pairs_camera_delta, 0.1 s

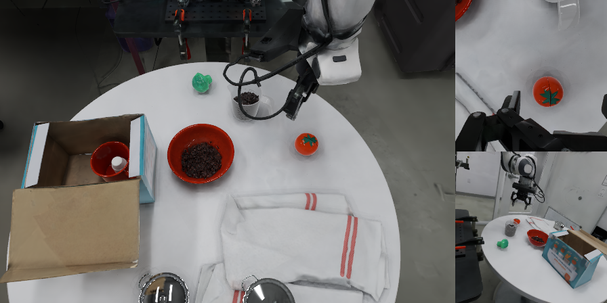R 164 -104 648, 0 45 89, 60 -71 36, 83. Camera 685, 0 -45 -89

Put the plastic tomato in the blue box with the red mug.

position x=+33 y=+46 z=+31 rotation rx=+0.1 ry=-1.0 rz=-1.8
